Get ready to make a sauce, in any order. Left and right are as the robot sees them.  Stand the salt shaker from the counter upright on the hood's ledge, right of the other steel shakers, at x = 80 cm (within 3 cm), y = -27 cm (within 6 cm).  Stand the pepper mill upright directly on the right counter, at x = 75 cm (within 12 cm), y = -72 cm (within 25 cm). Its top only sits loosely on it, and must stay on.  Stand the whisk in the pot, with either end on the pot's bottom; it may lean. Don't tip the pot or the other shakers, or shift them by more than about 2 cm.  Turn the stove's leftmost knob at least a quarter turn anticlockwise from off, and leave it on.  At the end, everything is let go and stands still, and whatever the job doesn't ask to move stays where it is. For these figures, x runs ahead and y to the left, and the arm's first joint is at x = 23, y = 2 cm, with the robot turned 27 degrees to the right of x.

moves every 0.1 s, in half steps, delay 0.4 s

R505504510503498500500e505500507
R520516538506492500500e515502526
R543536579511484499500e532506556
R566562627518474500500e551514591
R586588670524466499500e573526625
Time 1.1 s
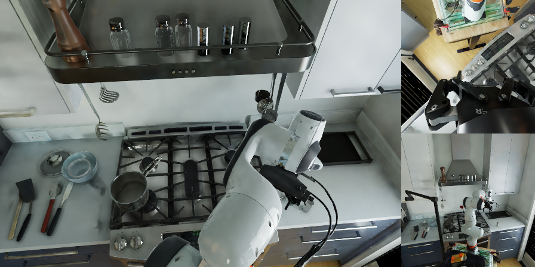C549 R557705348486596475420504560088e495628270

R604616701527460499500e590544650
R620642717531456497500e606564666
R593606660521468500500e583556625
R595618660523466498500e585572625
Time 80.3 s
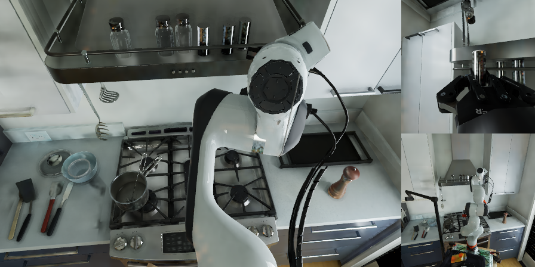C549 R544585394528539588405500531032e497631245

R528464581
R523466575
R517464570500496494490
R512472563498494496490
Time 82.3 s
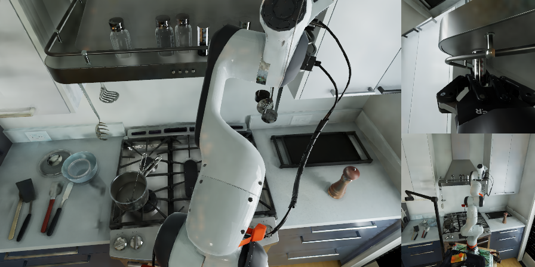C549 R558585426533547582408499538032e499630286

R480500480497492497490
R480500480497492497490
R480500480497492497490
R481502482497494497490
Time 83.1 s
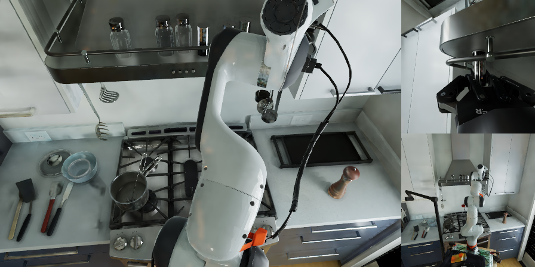C549 R557586425532547582407500537032e499629283

hold
R503500503
R503500503
R503500503
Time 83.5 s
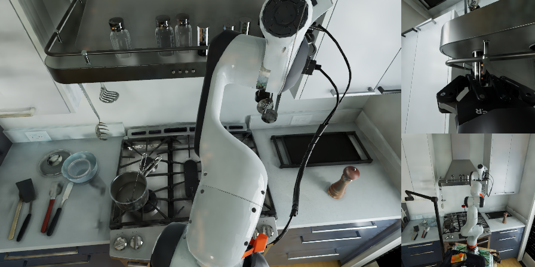C549 R555586423531547583406501535032e499629281

R503500503
R503500503
R503500503
R503500503
R503500503500500500522
R503500503500500500522
R503500503500500500522
R503494503502500501516
R504490501503500500508
R503486500
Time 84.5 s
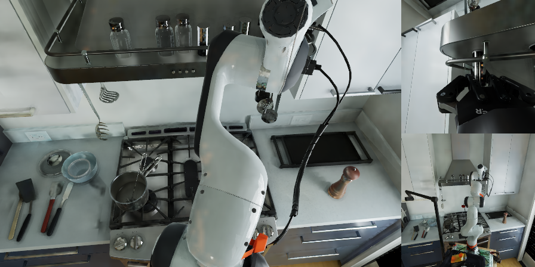C549 R555586423531548582406501535035e499629280

R503488500
R502490501
R502494501
R500498503
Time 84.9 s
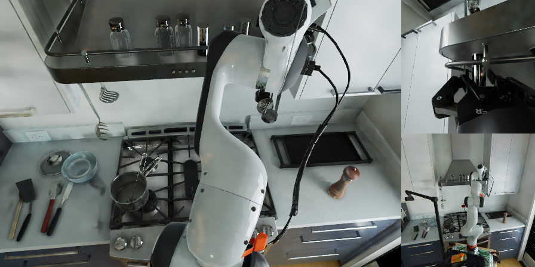C549 R555587423531549582406501535054e499629281

hold
hold
R491472477506500500500
R483444452510500498500
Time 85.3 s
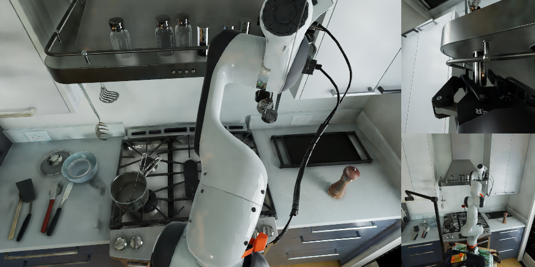C549 R555586423531548582406501535054e499629281

R474420428514500496500
R466410411515500494500
R458408404515500494500
R457414406514502496500
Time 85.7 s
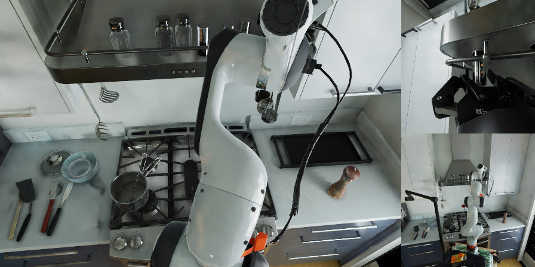C549 R555584422531547583406500535054e499629280

R466448432508502499500
R477480459
R487504481
R492516494
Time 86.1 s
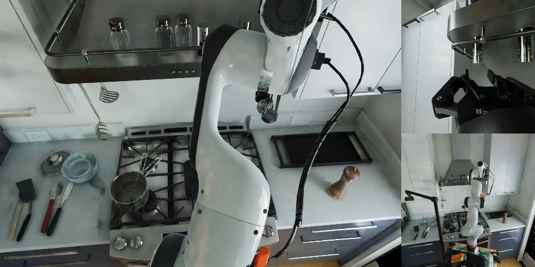C549 R552569411532538587406501534054e499628275

R493516496
R493516496
R492512494
R494508492
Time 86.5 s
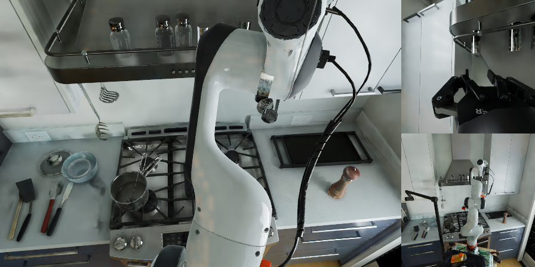C549 R549563405532535588406501534054e498628270

R496504489
R498502490
R500502494
hold
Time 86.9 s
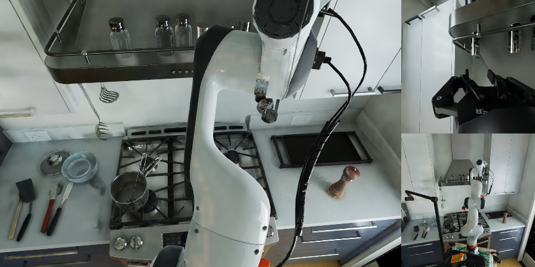C549 R549564406533536587406501535054e498628270

hold
hold
hold
hold
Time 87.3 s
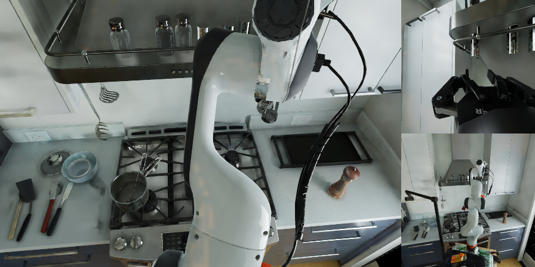C549 R548565404533536587406500535054e498628268

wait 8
R502496501
R502496501
R502496501
R502496501
R502496501
hold
hold
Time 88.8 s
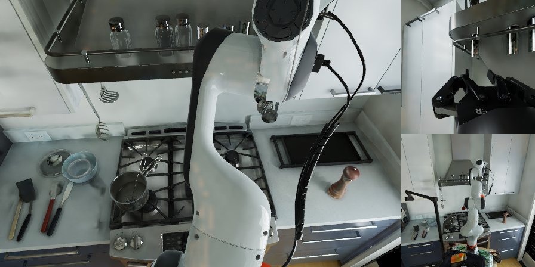C549 R548565404533537587406500535054e498628268

done
